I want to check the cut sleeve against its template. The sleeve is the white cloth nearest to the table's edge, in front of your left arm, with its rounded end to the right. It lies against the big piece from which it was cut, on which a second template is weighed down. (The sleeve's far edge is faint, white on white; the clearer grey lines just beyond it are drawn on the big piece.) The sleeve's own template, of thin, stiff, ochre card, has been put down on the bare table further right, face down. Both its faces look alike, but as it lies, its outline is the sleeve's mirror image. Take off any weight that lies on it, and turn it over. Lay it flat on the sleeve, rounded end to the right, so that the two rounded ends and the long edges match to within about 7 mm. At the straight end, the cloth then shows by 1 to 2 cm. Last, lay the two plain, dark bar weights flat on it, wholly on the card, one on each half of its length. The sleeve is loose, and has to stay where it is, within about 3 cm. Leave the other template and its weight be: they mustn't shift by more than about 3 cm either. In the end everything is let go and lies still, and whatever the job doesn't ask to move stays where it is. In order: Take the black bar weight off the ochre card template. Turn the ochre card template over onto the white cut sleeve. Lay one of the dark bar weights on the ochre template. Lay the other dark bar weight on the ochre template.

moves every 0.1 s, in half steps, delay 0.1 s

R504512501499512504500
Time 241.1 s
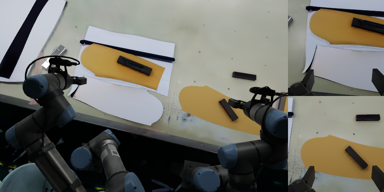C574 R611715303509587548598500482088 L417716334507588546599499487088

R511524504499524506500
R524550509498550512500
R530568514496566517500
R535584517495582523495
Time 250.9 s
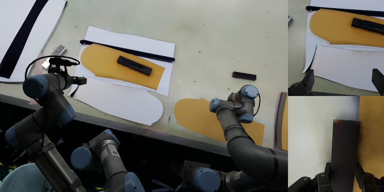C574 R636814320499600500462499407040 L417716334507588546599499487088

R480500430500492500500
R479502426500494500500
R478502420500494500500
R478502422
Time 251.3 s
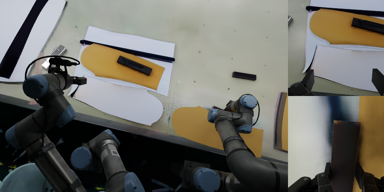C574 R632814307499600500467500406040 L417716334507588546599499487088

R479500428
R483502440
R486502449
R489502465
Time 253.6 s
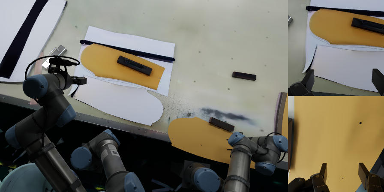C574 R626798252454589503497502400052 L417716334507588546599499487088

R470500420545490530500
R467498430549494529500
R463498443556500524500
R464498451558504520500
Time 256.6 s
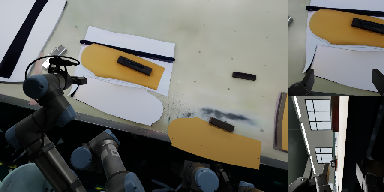C574 R614815232476501597501600499040 L417716334507588546599499487088

R504500540
R504500528500500500494
R501500520
R501500508500500500468
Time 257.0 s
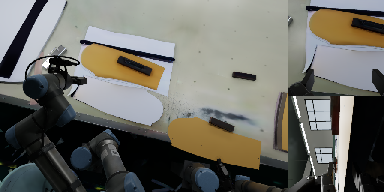C574 R615815238476501597501600499031 L417716334507588546599499487088

R499502504500500500470
R500500500500500500472
R500500500500500500488
hold
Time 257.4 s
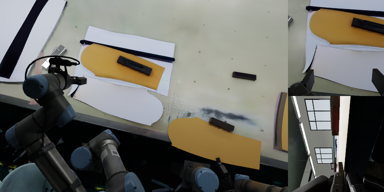C574 R615815239476501597501600499002 L417716334507588546599499487088

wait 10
R500486500
R502472498
R504440497
R503418495
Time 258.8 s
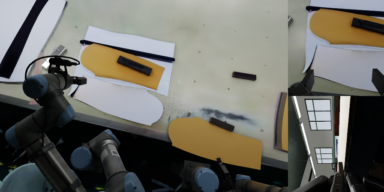C574 R615812239476501597501600499002 L417716334507588546599499487088

R517404508500492500498 L500500500500500500495
R529406518500484500498 L500500500500500500495
R560416548500464500498 L505504519505506503492
R579424569500450500498 L510510537511512504500
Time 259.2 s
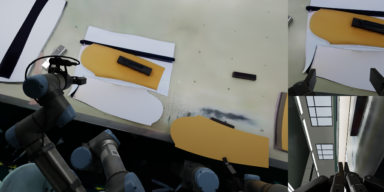C574 R620793242467501594500600499002 L417716334507588547599499486083

R590432590500440500498 L522522580522526511494
R583432595500442500498 L530530607530536514500
R564440604500444500498 L540536632537544517494
R551444610500444500498 L542538631539546516500
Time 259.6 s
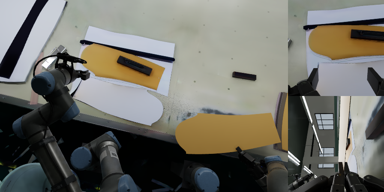C574 R634782256438501579501600500002 L421720349510581558595509470076

R532452619500446500498 L551540624541546518495
R525454626500448500498 L557540611541546520500
R506458633500450502498 L568542591541544520495
R494460636500448502498 L576542576539544518500
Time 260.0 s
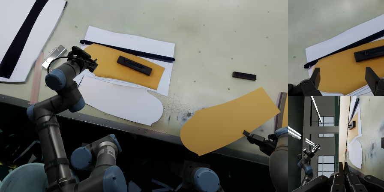C574 R641772281413501550501600500002 L432727373522563574578534448071

R475466633500450500498 L589544553539544518494
R465470631500450500498 L595544540541544518500
R448474625498454500498 L606546521543542520495
R439478622498454500498 L610548508543542518500
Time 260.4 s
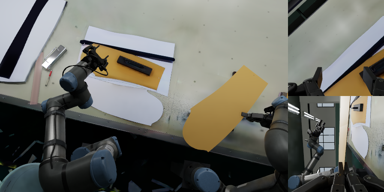C574 R635765305402500520500600500002 L449735382537546581557557441065

R424482616500456500498 L615546487541542518494
R416484614500454500498 L614546475541542518500
R402486606500456502498 L611542455543538518494
R395486598498456500498 L607542446543536516500
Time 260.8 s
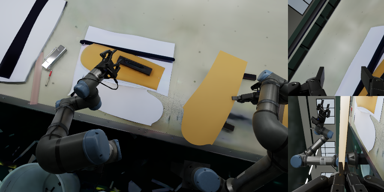C574 R623762323400501495501600500002 L467742379552531580537576446059

R387490586498458500498 L601538428541534514495
R384492578500458500498 L599536420541534514500
R378496565500458500498 L595534405541534514495
R373496559500458500498 L594534397541534514500
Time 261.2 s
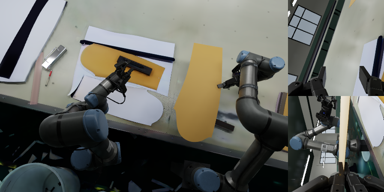C574 R602759339405501469501600500002 L486749366566516573519591463054

R366498550498460500498 L592532387541532514500
R362498549498460500498 L592532385540532512500
R373500541500464500498 L583528395538528511500
R385500539500466500498 L575526406534526511500
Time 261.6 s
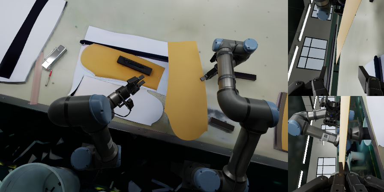C574 R578758348416500446501600500002 L502754346579505561505599485051

R419500526500476500498 L553518434524518509500
R442502521498484500498 L537514452515514506500
R475502508498494500498 L517508477506506501500
R488504504 L506504489
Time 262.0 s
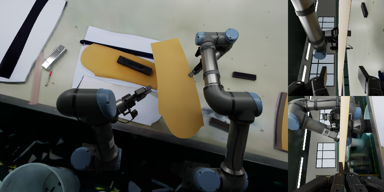C574 R564758353425501434501600500002 L512757334585500552500600499051

hold
hold
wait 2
L509500505500500500495
L518502510500500500495
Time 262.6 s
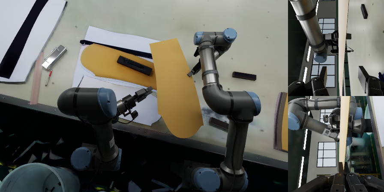C574 R564758353425500434500600500002 L512758334586500551500600500051

L531502520500500500488
L540504522500500500492
L540504524500500500487
L535506519500500500494
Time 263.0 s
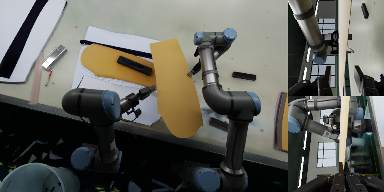C574 R563758353425500434500600500002 L518758337586500551500600500039

L524504515500500500492
L518502510
L509502505500500500468
L505502503500500500470
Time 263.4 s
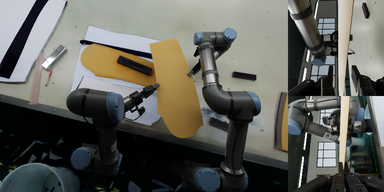C574 R563758353425500434500600500002 L522758339586500552500600500029

L502502500500500500473
L500500500500500500490
hold
hold
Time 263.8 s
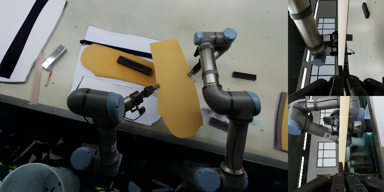C574 R563758353425500434500600500002 L522759339586500552500600500002

hold
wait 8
R500500500500500500540
R500500500500500500540
R500500500500500500539
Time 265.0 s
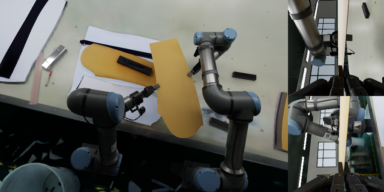C574 R563758353425500434500600500017 L522759339586500552500600500002

R500500500500500500526
R500500500500500500513
hold
hold
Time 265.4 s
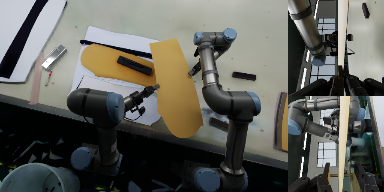C574 R563758353425500434500600500042 L522759339586500552500600500002

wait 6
R519500507
R537500515
R568504524497508492500 L496496503499500506498
R585508528492516485500 L492494503498498510498
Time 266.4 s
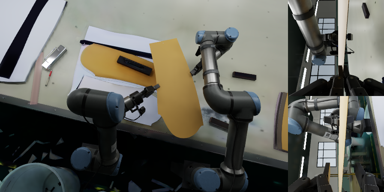C574 R568758355425500434501600499042 L522759339586500552500600500002

R593514525486528474500 L484484504497498523498
R584516522483534466500 L479480505495496531498
R579516517480540461505 L471470506492494542498
R579514517480542461505 L467468507491490546498
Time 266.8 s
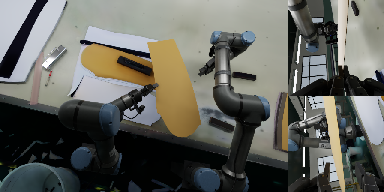C574 R585762360414511451520597487042 L519756340583518553481598495002

R579516515480542461507 L468466505491488546498
R579514515480542461500 L472470504490488542498
R577514515480540462500 L473468506488484540498
R577514515480540462500 L469464509488482544498
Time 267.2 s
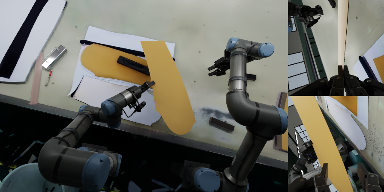C574 R599766363408528472537587467049 L513751342569544557456588485002

R575514515480540462500 L463458508483478551498
R575512515480540462500 L459456508482476553498
R577514515480540462505 L453460509476472554498
R579516515480540462505 L451468509474470554498
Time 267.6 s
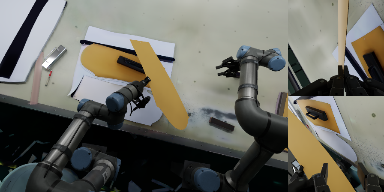C574 R611769365411545488544574449049 L506745343545567558435570470002

R581516514480540461507 L449478510469470551498
R583516514480542461500 L449486510469470549498
R583516514480542459500 L447496510466468545498
R585516514480542459500 L445500510464468546498
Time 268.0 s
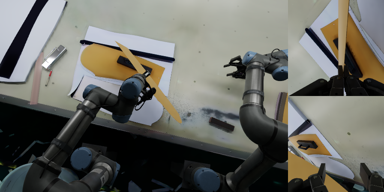C574 R626773368424565503544554428057 L497742345509587548426538445002

R585516514480542459500 L443510511462468542498
R587516513480544461500 L443516511460468542498
R585516514480544461506 L445528510457470539498
R585516514478542461506 L443534511455470539498
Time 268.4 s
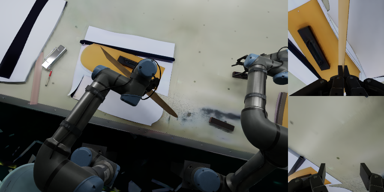C574 R641776371445583511533533412057 L486744346476594524433502426002

R585516514478542459507 L443548511453472535498
R585514516480542459500 L443556511451474536498
R585518514480542459500 L445568510446476532498
R585518514480542461500 L445576510444476531498
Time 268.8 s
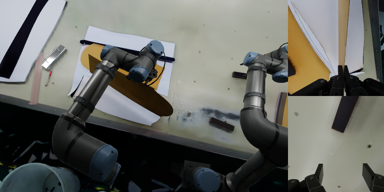C574 R657780373471595509514514402064 L476753348454588489451464421002

R575516513481538464500 L449578510447478526498
R569514512483534468500 L453578507451480523498
R548508507488524475500 L458582506453484523498
R533506505491518483500 L461588508453484521498
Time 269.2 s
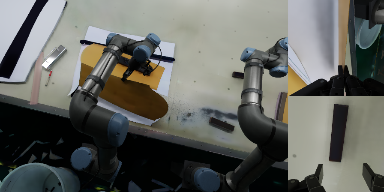C574 R671783375494600502492501400064 L466767349444569455470432433002

R512502502497508492500 L467592507456488519498
R507500503 L471592506460492514498
L480584503467496511498
R500496502 L482574505471498508498
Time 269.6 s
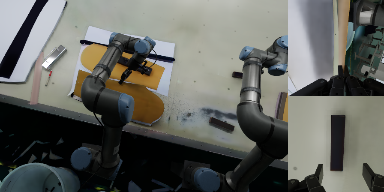C574 R674784376500600500487499401064 L460785350440545434483412455002

R500496500 L488550502481498507498
L492536503486498504498
L496516501
L498508502
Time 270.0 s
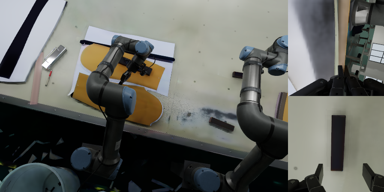C574 R674784376500600500487500401064 L459793350440537429487408464002

hold
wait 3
R504518501 L507502505
R507538503500502500500 L512506510
R513582506500504500500 L516510514
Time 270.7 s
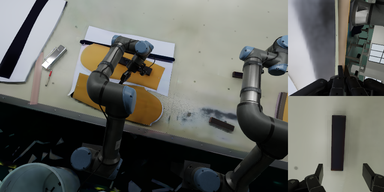C574 R674785376500600500487500401064 L459793351440537429486408464002

R515612508498508500500 L516514512500502500498
R513618506498506500500 L511514506
R509604503 L507512503
R504582499 L502506500
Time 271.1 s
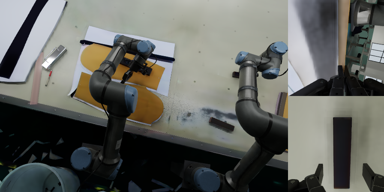C574 R676802377500600500484500401064 L461795353440537429486408464002

R504570497
R502550498 L502506502504500499514
R502536498 L503510504506500501505
R500520498 L503514506508500501507
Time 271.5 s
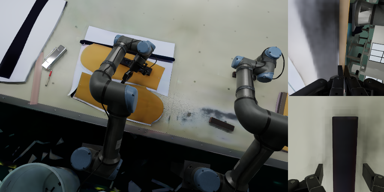C574 R676813377500600500483500401064 L461797353440538429486408463009

R500512498 L503516506510500501495
R500508498500502500460 L503520506512500498507
R502506500500502500460 L503520506512498500500
R502506500500500500460 L503522504512498500508
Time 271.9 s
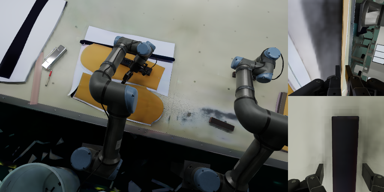C574 R676814377500600500483500401054 L462800354440542432486411457012

R502504500500500500460 L503524504514498500500
R500504500500500500463 L502526502514500500507
R500504498500502500463 L503522504514500500500
R500504498498500500463 L502522502512500500500
